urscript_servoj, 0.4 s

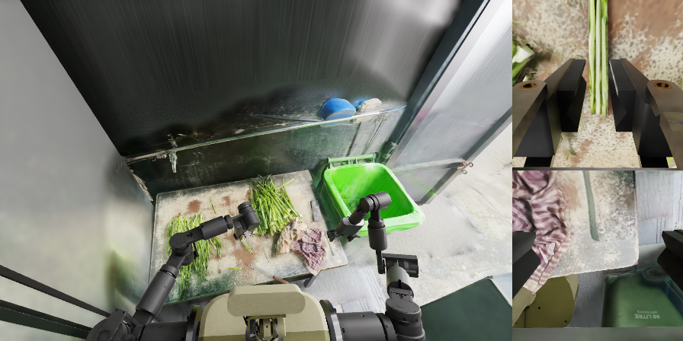R joints -51 60 87 -104 41 138 17, 404 -416 123, 1 2 -100, -2 -100 -2, 78. L joints 9 109 -1 -48 -76 88 79, 469 66 67, 8 6 -100, -56 83 0, 18. Camera -60 30 1245, 64 -4 -77, -5 -100 1
servoj([-0.8976, 1.0458, 1.5212, -1.8172, 0.7208, 2.4084, 0.2895]) # right
rq_move(0) # right
servoj([0.1487, 1.8970, -0.0116, -0.8424, -1.3349, 1.5438, 1.3709]) # left
rq_move(197) # left

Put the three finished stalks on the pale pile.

servoj([0.1759, 1.8983, 0.0082, -0.8313, -1.3235, 1.5157, 1.3741]) # left
rq_move(168) # left
